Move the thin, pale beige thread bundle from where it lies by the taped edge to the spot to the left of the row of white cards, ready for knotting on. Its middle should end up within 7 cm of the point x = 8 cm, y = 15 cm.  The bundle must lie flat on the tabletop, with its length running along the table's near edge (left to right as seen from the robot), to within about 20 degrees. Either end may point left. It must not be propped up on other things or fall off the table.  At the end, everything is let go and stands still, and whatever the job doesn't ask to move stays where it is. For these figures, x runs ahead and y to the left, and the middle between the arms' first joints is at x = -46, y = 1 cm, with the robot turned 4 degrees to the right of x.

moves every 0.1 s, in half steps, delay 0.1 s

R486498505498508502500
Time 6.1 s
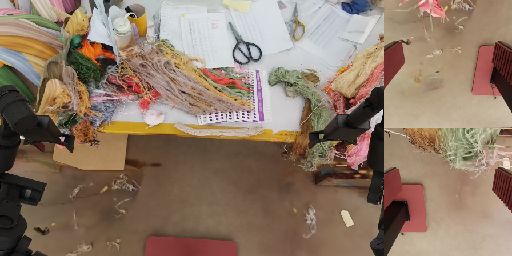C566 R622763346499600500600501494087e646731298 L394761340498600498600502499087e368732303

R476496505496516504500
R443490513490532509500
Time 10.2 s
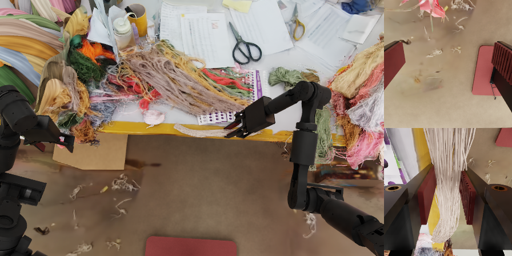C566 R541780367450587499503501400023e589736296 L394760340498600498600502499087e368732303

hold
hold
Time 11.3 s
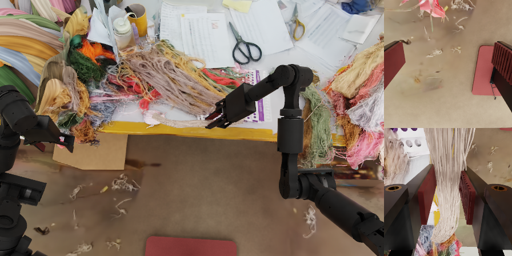C566 R519763370450587500503502400023e579725302 L394760341498600498600502499087e368732303

R373524515504498500500e466464506
R390534510e478468509
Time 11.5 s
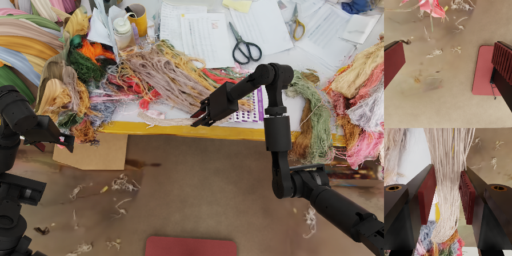C566 R505765371450587501503503400022e574721302 L394760340498600498600502499087e368732303

R410540509
R440532507
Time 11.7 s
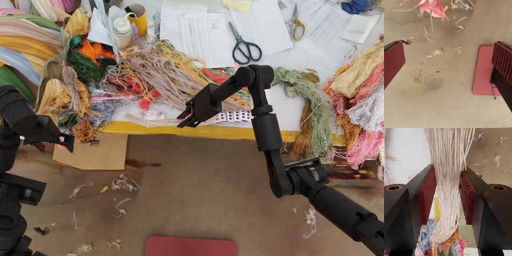C566 R495769373450587502504504400022e572718303 L394760340498600498600502499087e368732303

R460518502
R482508503e509492512
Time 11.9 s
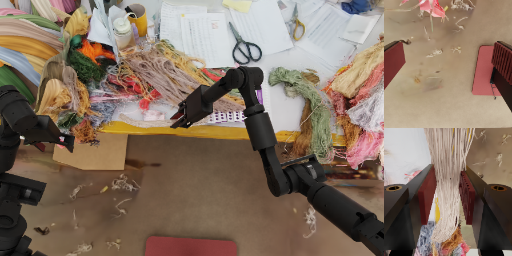C566 R489772373450587502504504400022e570716304 L394760340498600498600502499087e368732303

R494502500e513498509
hold
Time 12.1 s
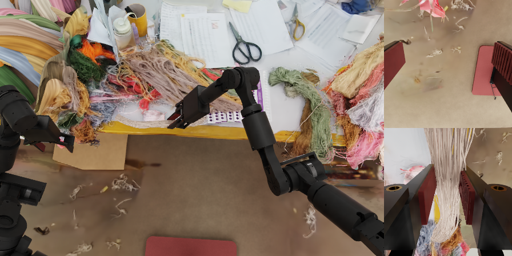C566 R487772373450587501504504400022e570715304 L394760340498600498600502499087e368732303

hold
hold
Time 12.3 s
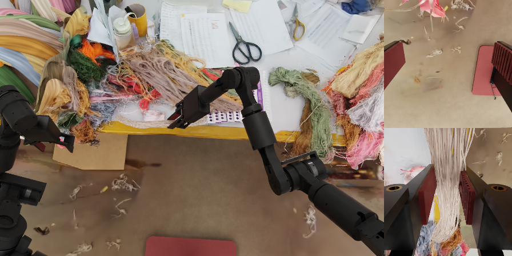C566 R487772373450587501505504400022e571715304 L394760340498600498600502499087e368732303

R502506502
R502514500
R500526498
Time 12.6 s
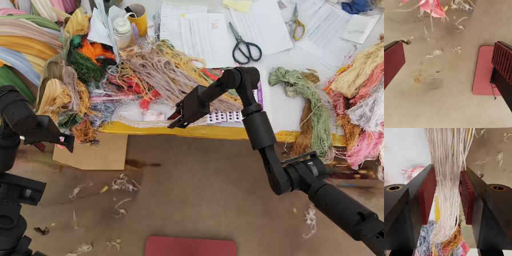C566 R487773373450587502504504400022e571715304 L394760340498600498600502499087e368732303

R500536496e520514501
R500532496e524512505
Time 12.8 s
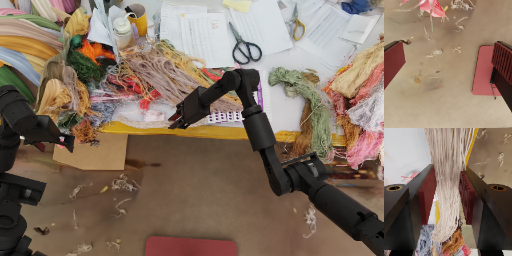C566 R487776373450587502504504400022e572716304 L394760340498600498600502499087e368732303

R504522498
R502510500
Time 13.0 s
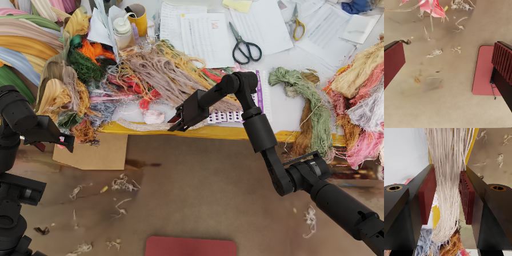C566 R487779372450587501504504400022e574717305 L394760340498600498600502499087e368732303

hold
hold
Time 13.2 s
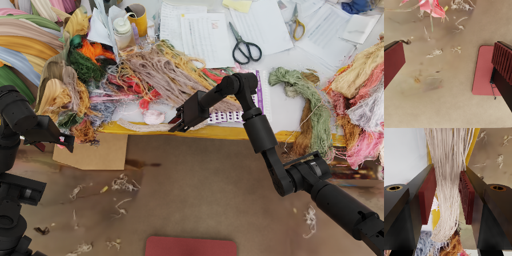C566 R488780372450587501504504400022e574718304 L394760340498600498600502499087e368732303

hold
hold
R500498500500500500532
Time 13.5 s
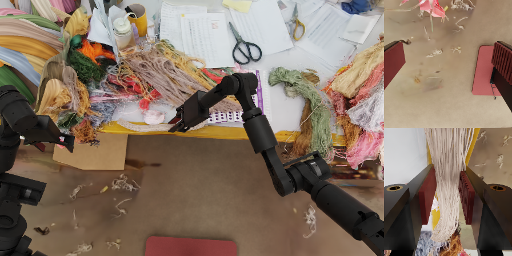C566 R488780372450587501504504400022e574718304 L394760340498600498600502499087e368732303

R500498500500500500532
R502488500500500500524
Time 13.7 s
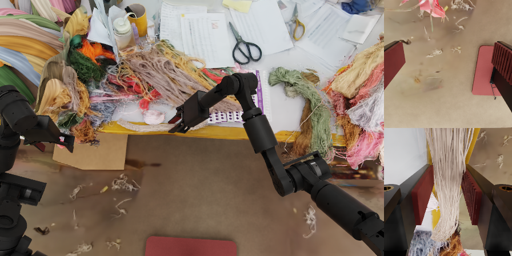C566 R488780372450587501504504400038e574718304 L394760341498600498600502499087e368732303

R504476500500500500506
R520448499e525498517
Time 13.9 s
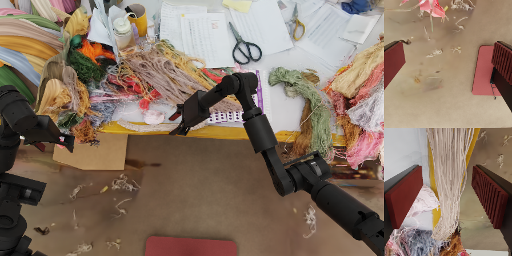C566 R488779372450587502504504400052e575717305 L394760340498600498600502499087e368732303

R536426496e535498522
R568418490
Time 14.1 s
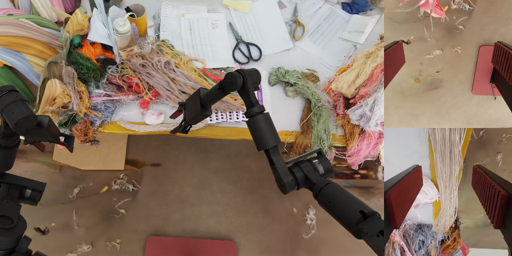C566 R490773372450587501504504400052e577717306 L394760340498600498600502499087e368732303

R589418483
R605432478
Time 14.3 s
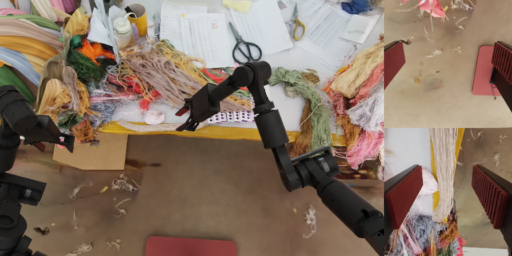C566 R497764370450587501504504400052e581718308 L394760340498600498600502499087e368732303

R611440476
R601456476
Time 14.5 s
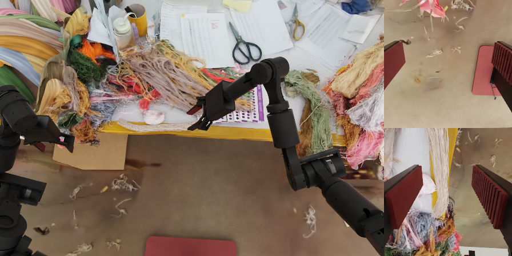C566 R508757368450587501505504400052e587721309 L394760340498600498600502499087e368732303

R591466479
R563478484
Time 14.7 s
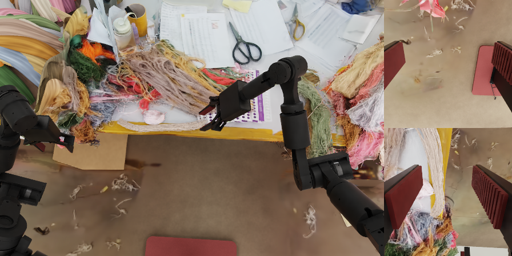C566 R518752365450587502504504400052e592723309 L394760340498600498600502499087e368732303

R539488490
R518496495
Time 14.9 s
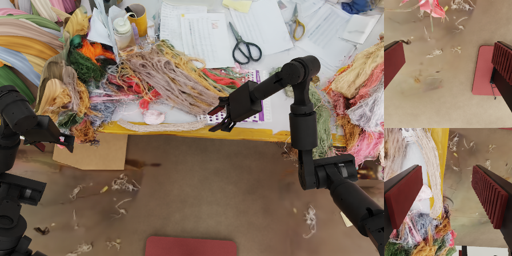C566 R524750364450587502504504400052e595724309 L394760340498600498600502499087e368732303

R506498498
hold
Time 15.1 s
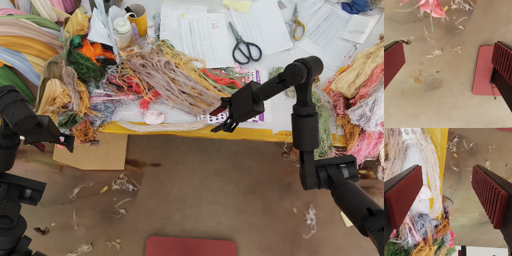C566 R525750363450587502504504400052e596725309 L394760340498600498600502499087e368732303

hold
hold
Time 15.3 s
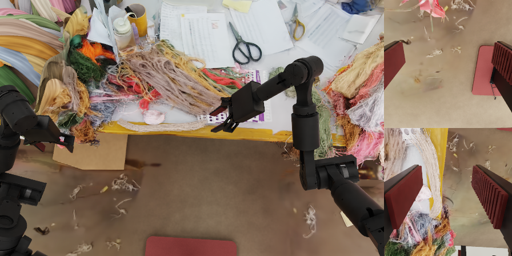C566 R525750363450587502504505400052e596725309 L394760340498600498600502499087e368732303

hold
hold
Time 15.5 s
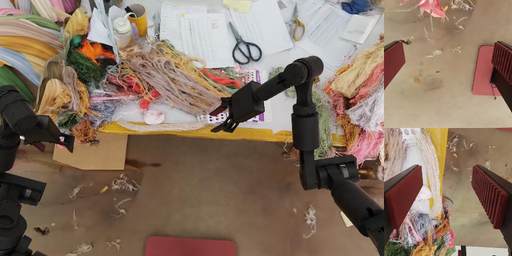C566 R525750363450587502504504400052e596725309 L394760340498600498600502499087e368732303

hold
hold
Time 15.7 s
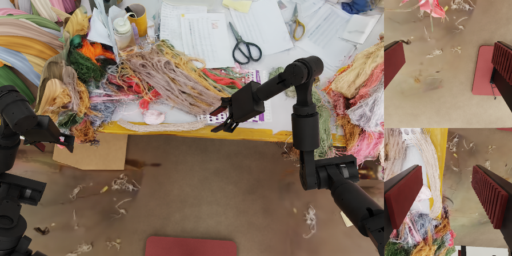C566 R525750363450587502504504400052e596725309 L394760340498600498600502499087e368732303

hold
hold
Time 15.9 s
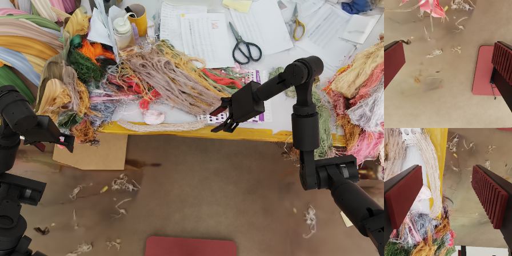C566 R525750363450587502504504400052e596725309 L394760340498600498600502499087e368732303

hold
hold
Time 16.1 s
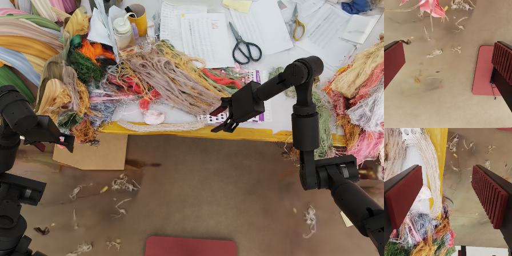C566 R525750363450587502504504400052e596725309 L394760340498600498600502499087e368732303

hold
hold
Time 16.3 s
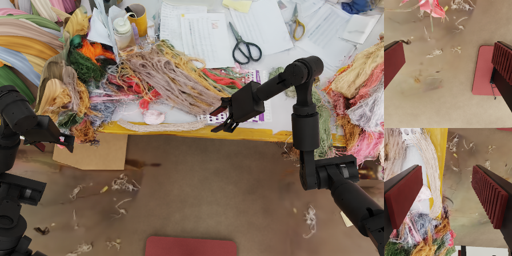C566 R525750363450587502504504400052e596725309 L394760340498600498600502499087e368732303

done
